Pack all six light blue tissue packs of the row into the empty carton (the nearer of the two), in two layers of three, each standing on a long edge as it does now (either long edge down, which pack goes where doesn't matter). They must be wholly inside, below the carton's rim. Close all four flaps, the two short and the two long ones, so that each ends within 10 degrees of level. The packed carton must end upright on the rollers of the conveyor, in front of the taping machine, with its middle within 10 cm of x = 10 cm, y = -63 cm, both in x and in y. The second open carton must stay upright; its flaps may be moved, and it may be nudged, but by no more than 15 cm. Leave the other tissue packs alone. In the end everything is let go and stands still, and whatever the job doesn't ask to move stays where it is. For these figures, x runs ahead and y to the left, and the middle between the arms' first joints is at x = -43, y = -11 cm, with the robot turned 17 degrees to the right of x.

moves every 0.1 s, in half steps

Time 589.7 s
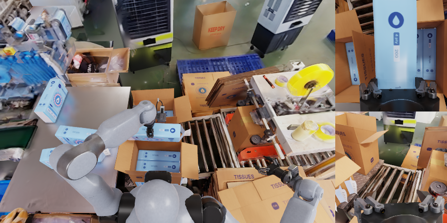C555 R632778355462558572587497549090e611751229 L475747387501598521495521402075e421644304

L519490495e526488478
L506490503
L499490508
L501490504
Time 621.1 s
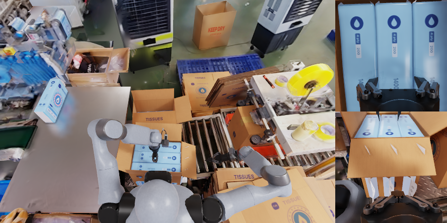C555 R561836373418557507508499600000e625726308 L475820376500600499494499400084e427673348

R420570495 L436424506502498500507
R409554497e480530545 L408422505
R415530496e485522532 L392418505
R430514497 L392416505
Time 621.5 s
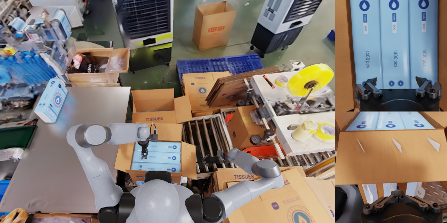C555 R546845373419558506507500600000e622730315 L458803377500600500494500400088e415662334

R464478498 L392418505
R488446496 L392418507
R506412503 L383430507e449474417
R502390502 L377444508500498498500e447486425
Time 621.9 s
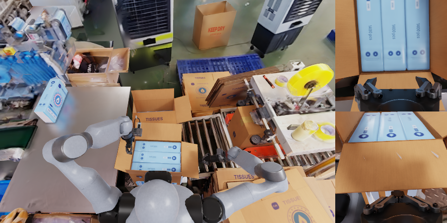C555 R545835372419559505507501600000e624726310 L436788378500600500493500400088e403656317

R491376503 L369474509
R495380503 L365496510
R481386505 L384520503
R463390506 L406534503
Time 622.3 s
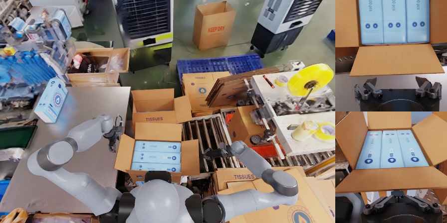C555 R544813373419558506507501600000e628721297 L412788380500600500494500400088e393658311

R439398504 L452568498e462538522
R424408504 L483598495e468548547
R406432503 L514594488
R396452503 L524574488
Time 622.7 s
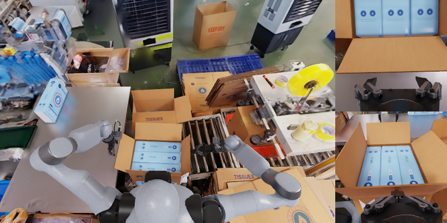C555 R528798375419558507508500600000e627719297 L409804381500600501495501400088e389665317

R389480498 L556530491
R389498498 L581498487
R402534494 L613478492
R414558494 L626478488
